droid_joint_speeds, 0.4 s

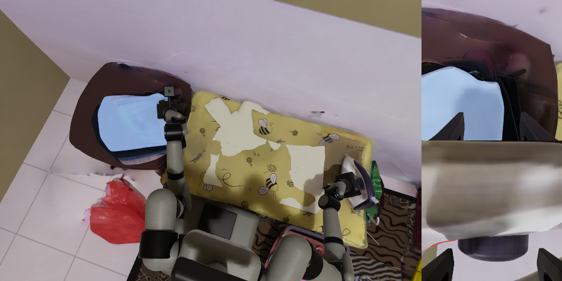R joints 4 53 -14 -91 -110 10 -57, 455 -535 73, 42 -78 -46, 86 50 -7, 57. L joints 8 -1 17 -133 -13 73 -2, 489 379 230, 67 42 -61, 42 -89 -16, 38. Camera 119 58 1181, 27 9 -96, 33 -94 0

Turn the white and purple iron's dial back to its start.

[-0.02, -0.01, 0.01, 0.06, 0.01, -0.02, 0.05, 0.38, 0.00, 0.00, 0.00, 0.00, 0.00, 0.00, 0.00, 0.57]
